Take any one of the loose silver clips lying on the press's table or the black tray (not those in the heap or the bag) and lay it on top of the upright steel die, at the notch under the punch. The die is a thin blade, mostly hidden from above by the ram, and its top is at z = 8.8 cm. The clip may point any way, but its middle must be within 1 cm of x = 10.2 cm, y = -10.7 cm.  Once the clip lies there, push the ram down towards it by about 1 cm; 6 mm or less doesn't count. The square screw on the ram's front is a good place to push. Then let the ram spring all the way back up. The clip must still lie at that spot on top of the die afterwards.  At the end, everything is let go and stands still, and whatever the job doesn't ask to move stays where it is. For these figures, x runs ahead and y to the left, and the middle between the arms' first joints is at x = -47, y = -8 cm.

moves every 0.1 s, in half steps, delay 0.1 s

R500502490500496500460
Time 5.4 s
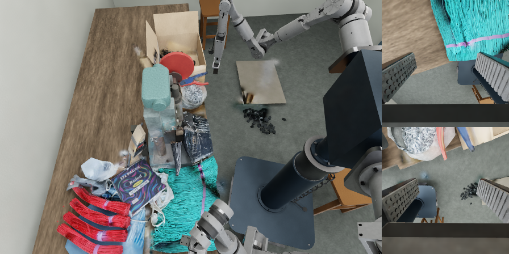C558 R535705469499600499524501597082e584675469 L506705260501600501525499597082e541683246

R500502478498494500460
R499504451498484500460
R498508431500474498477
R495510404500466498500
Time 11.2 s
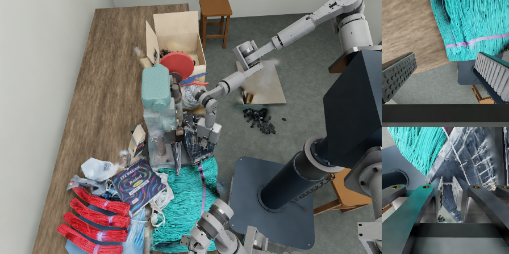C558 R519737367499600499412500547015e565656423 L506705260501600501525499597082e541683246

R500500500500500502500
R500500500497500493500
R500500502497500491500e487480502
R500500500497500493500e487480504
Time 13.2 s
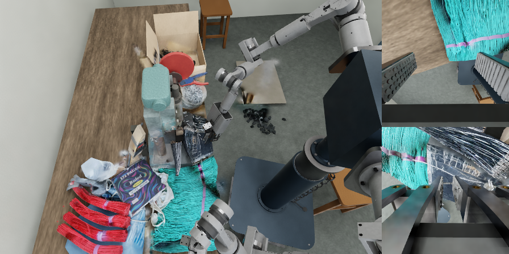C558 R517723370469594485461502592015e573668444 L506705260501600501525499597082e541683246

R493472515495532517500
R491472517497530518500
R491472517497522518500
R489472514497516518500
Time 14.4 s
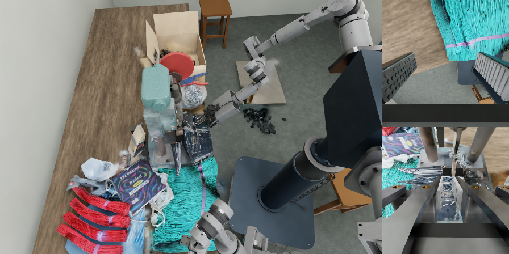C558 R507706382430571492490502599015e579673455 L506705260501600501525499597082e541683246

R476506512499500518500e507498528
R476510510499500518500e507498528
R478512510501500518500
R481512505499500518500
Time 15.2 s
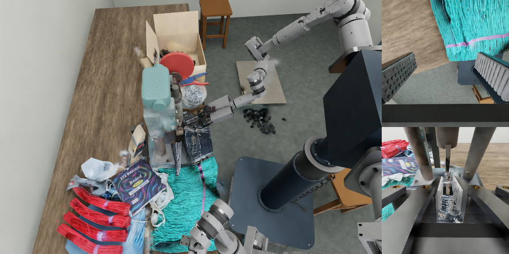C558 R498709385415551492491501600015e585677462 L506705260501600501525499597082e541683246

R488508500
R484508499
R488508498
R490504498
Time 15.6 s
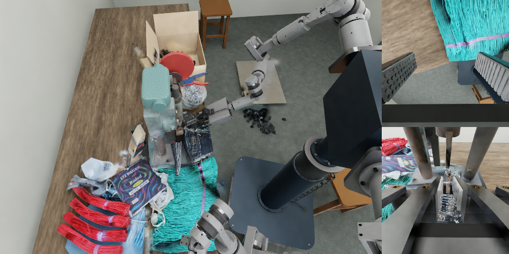C558 R496712384414551492490500600015e585676462 L506705260501600501525499597082e541683246

R492502499
R494502501
hold
Re491492503
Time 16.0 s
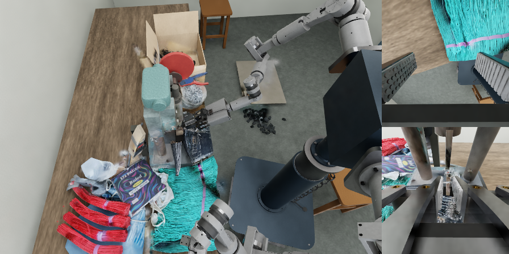C558 R495712384414551492490500600015e585676462 L506705260501600501525499597082e541683246

Re491492503
hold
hold
hold
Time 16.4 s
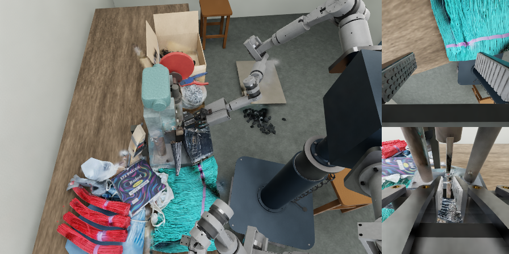C558 R494711384414550491491501600015e584675462 L506705260501600501525499597082e541683246

R494504499
R490506500
R484508501
R480510500
R479512502
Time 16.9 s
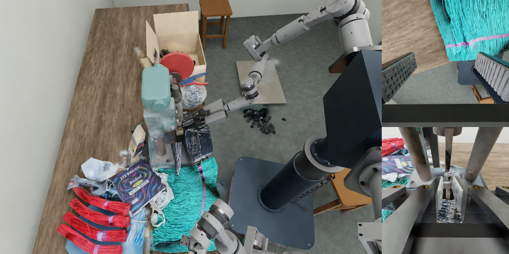C558 R492713384414551492490500600015e583675461 L506705260501600501525499597082e541683246

R482510501
R486508500
R488506498
R492504499
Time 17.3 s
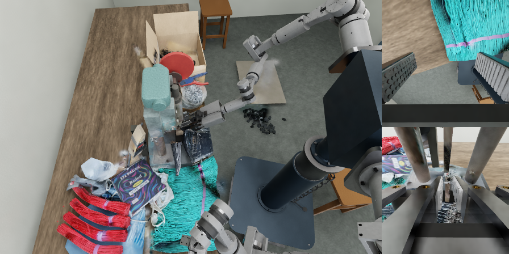C558 R488716384414551492490500600015e583674461 L506705260501600501525499597082e541683246

R494502501
hold
hold
hold
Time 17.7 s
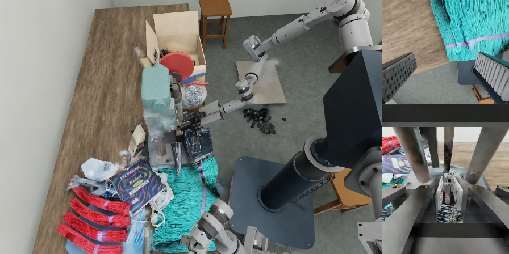C558 R487716384414551492490500600015e582674460 L506705260501600501525499597082e541683246

hold
hold
R498500500
R496500499
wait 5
R498500500500500502514
R498500500500500502513
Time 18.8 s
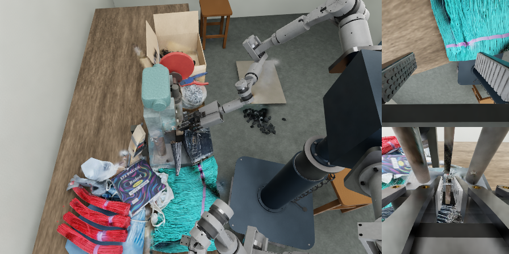C558 R487716384414550492490500600016e582674460 L506705260501600501525499597082e541683246

R500502500500500500510
hold
hold
hold
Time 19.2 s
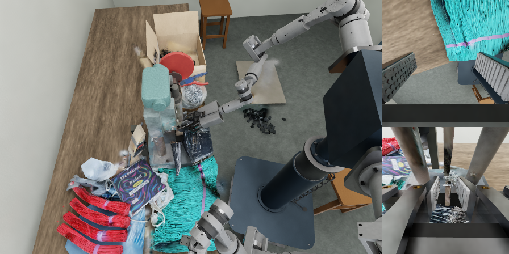C558 R486716384414550492490500600026e582674460 L506705260501600501525499597082e541683246

hold
R502498500
R506496501
R514492502
R520488502
R524486502
R528484503
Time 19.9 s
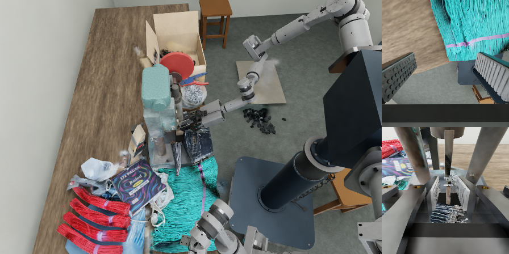C558 R489713384414550491491501600026e583674461 L506705260501600501525499597082e541683246

R524488502
R516492501
R508496501
hold
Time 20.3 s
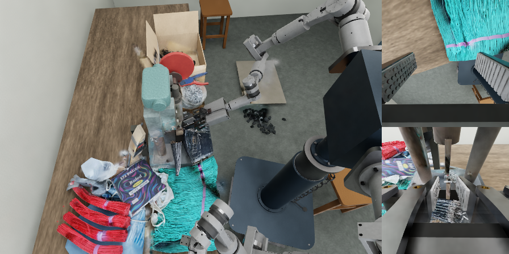C558 R493711384414550491491501600026e583675462 L506705260501600501525499597082e541683246

hold
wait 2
R510492502500500500495
R518486503500500500495
R530472503499500508495
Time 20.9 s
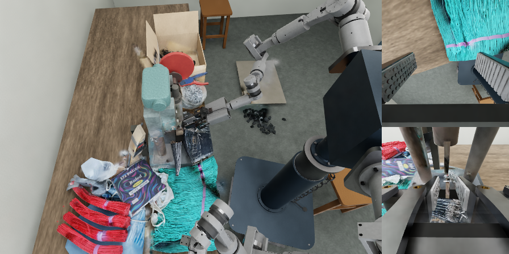C558 R494710385414550492491501600024e584675463 L506705260501600501525499597082e541683246

R540460505497500516493
R534450502498500520493
R522442502498500524493e508504510
R510432500497500528494e503498509
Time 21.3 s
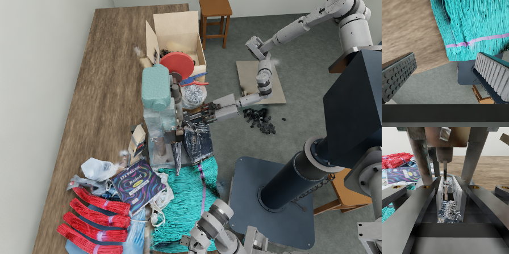C558 R501700386408538491491501600013e588677465 L506705260501600501525499597082e541683246

R504424501499500530495
R504430499498500524495
R502440498497500516495
R496454499499500508495
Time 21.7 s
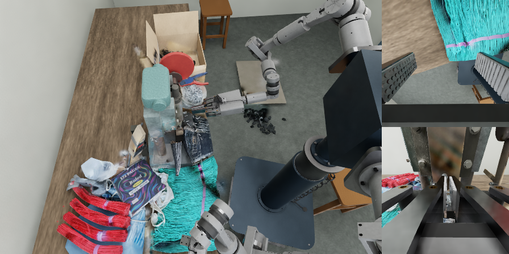C558 R502685386402520491491501600002e588677466 L506705260501600501525499597082e541683246

R490464498e467472502
R474478497e461466503
R462486495
R468504498500500500507
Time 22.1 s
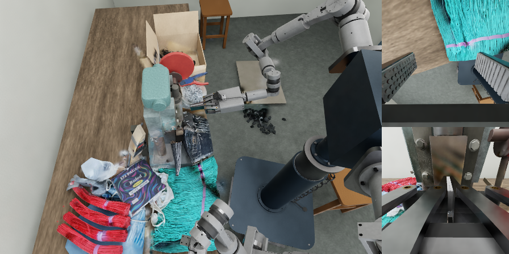C558 R499679385402518491491501600000e583673466 L506705260501600501525499597082e541683246

R476514498
R488518500
R498518502e491490505
R500518500e489488504
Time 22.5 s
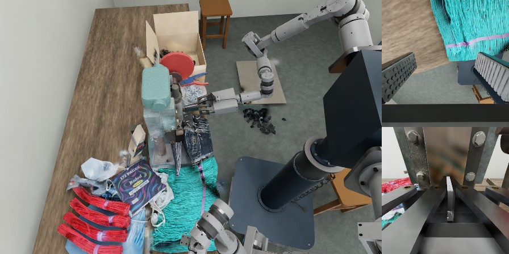C558 R494682385402518491491501600000e582672466 L506705260501600501525499597082e541683246

R498514500
R500514500
R500514500
R502516500
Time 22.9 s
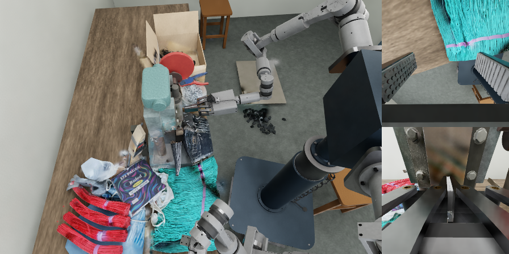C558 R494683385402516491491501600000e581671466 L506705260501600501525499597082e541683246

R502518500e494494501
R500512500e492490501
R500504498
hold
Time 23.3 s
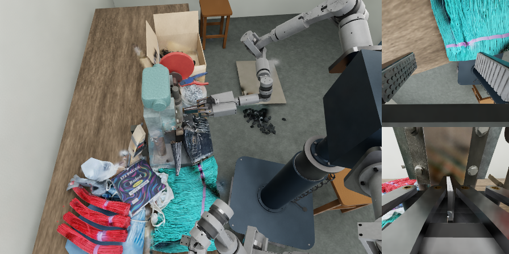C558 R494685385402516491491501600000e580670466 L506705260501600501525499597082e541683246

hold
R502498500
R502494500
R500490500
R500486500
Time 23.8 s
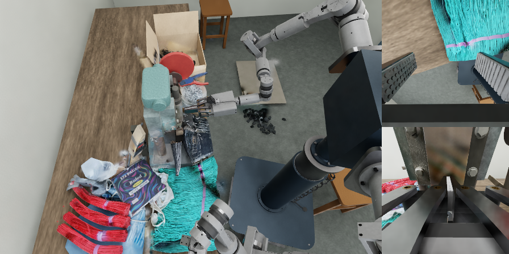C558 R494684385402516491491501600000e580670466 L506705260501600501525499597082e541683246

R500484500e481478503
R500482498e477474502
R504482499
R506484501
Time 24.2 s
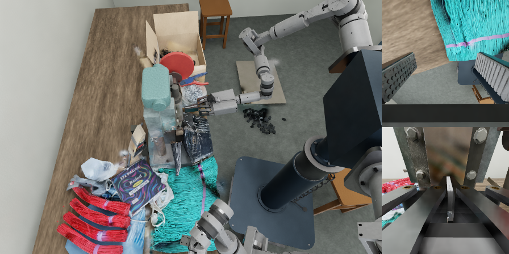C558 R494682385402518491491501600000e577667466 L506705260501600501525499597082e541683246

R510488500
R514490500
R510496500e489486502
Re489486502
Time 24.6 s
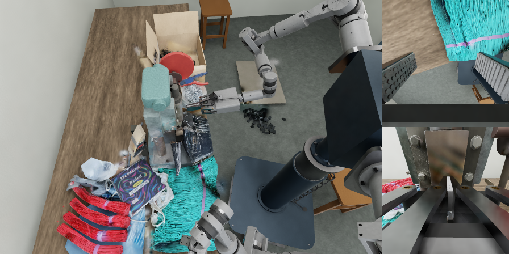C558 R497681386402518491491502600000e577666466 L506705260501600501525499597082e541683246

hold
hold
hold
R512500502500500500540
R526500503500500500540
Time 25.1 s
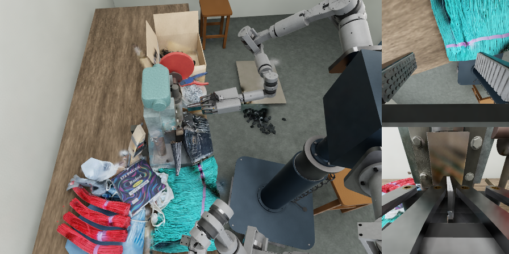C558 R497680386402518491491502600004e576665466 L506705260501600501525499597082e541683246

R542500503500498500540
R554500504500498500540e502502500
R540502501500500500540e495494495
R523500498500500500529
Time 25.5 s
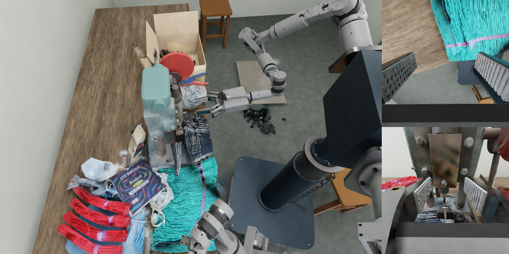C558 R506681387402518491491501600059e577666467 L506705260501600501525499597082e541683246

R511498498500500500513
hold
hold
hold
